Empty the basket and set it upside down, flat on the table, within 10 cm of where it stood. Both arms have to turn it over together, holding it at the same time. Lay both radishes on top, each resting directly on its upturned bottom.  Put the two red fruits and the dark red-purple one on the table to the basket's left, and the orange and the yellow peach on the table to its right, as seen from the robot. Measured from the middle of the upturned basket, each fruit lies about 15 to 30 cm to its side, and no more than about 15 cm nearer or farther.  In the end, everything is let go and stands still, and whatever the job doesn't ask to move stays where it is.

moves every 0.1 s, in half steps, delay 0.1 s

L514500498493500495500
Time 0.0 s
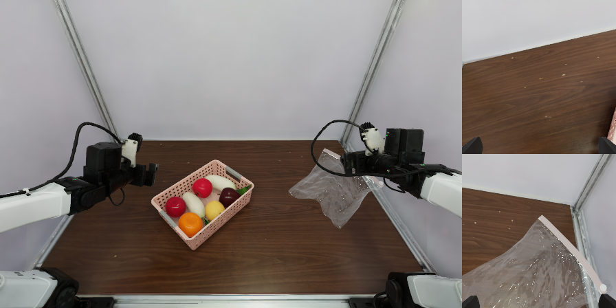C539 R603615386501549587599485508095 L431621381510542590598512483095

L527500497487498492500
L551498497476496485500
L567486499471492478500
L575478500467484476500
L573484495461480477500
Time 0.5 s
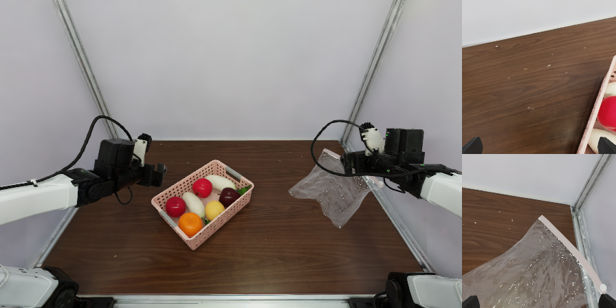C539 R603615386501549587599485508095 L442622380516554583598502480095

L572494491456474480500
L570500487454470484500
L571500483453468488500
L571500481455466490500
L541500483466470496500
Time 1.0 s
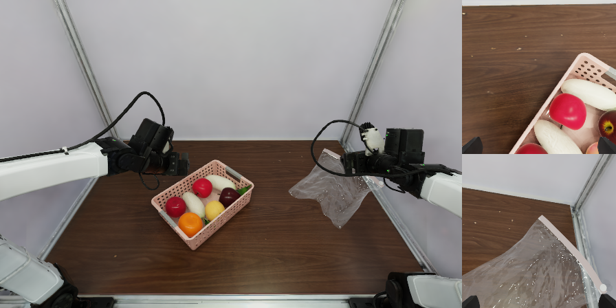C539 R603615386501549587599485508095 L461621379515573567599487491095

L539502483470468500500
L541500481469466504500
L540492489475470505500
L542494485477472505500
L525498481479472509500
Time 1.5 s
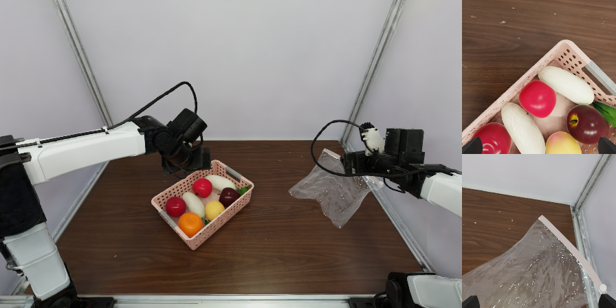C539 R603615386501549587599485508095 L473622378510583555599485505095

L524492487483472510500
L524494487487476510500
L506496487489480511500
L497494490492482511500
L497490494494484511500
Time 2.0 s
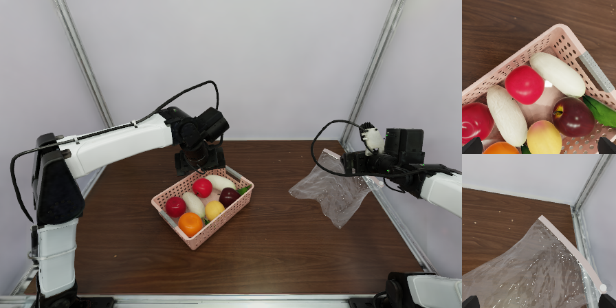C539 R603615386501549587599485508095 L481623376502589546598489518095

L503488496497486510500
L505490495496488512500
L501494492496490512500
L501492494498490512500
L497492496499490510500
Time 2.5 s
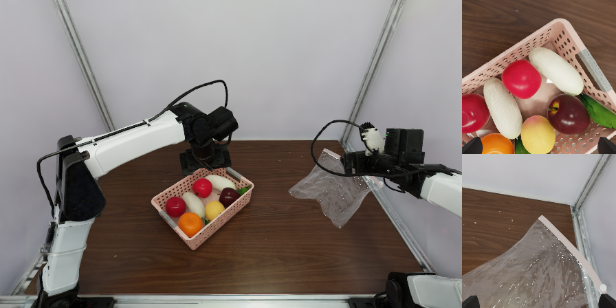C539 R603615386501549587599485508095 L485623375498591542597492523095

L492490497501492510500
L488490496503494508500
L486490498503496508500
L488488500505496507500
L488488500505496507500
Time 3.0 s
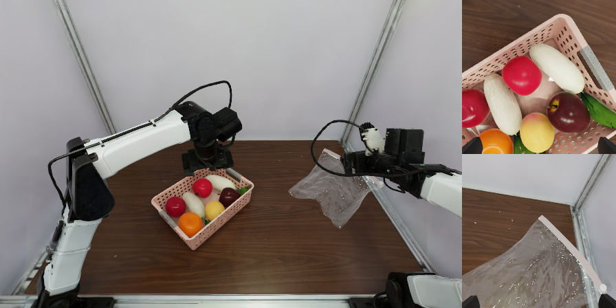C539 R603615386501549587599485508095 L485623375495591541597494525095

L492490501503496506500
L494492501
L498496502
L496504499
L498504500
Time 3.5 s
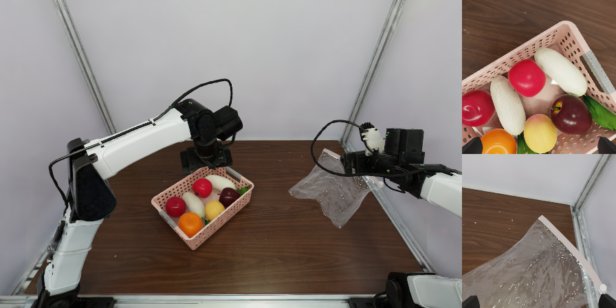C539 R603615386501549587599485508095 L484621375492590542596496527095

hold
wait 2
L497510504497506504489
L495516507493512509489
L488530513488520517493
L484542516481528524500
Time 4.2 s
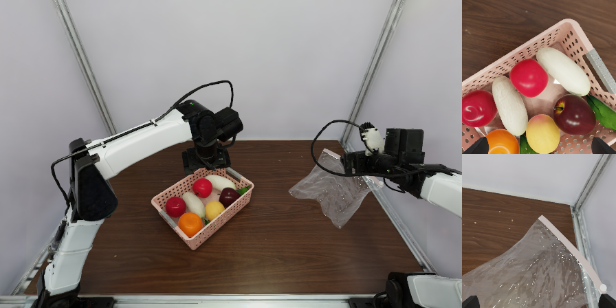C539 R603615386501549587599485508095 L484623375491591541597499524085

L477560519479528523500
L473570523481526522500
L475580521484520514500
L481592522489514507500
L491594525494510499500
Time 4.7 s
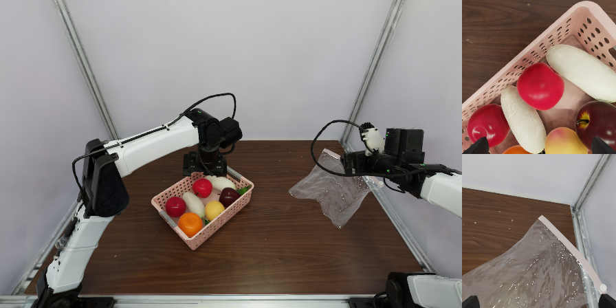C539 R603615386501549587599485508095 L479636379481592534598516512085

L496588530497506494500
L502572534501504490500
L504560533501504490500
L502556529501504492500
L502548518499504494500
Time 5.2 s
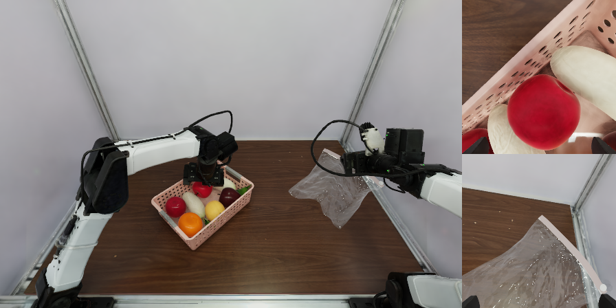C539 R603615386501549587599485508095 L477648384481592534598516511085

L498546514497504494500
L498540512497504496500
L497538510495504495500
L497536508495504495500
L495538505494504497500
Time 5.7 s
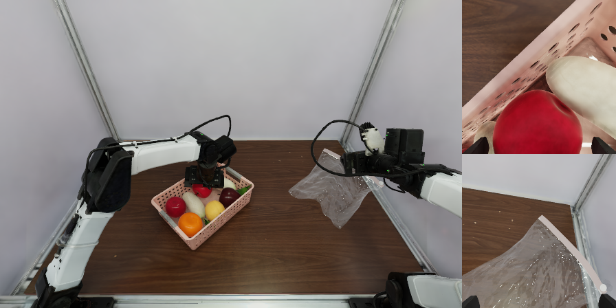C539 R603615386501549587599485508095 L477653386483592535598514511085

L494538503494502497500
L494538503494502497500
L494532501494502497500
L494526499494502497500
L496520499494502497500
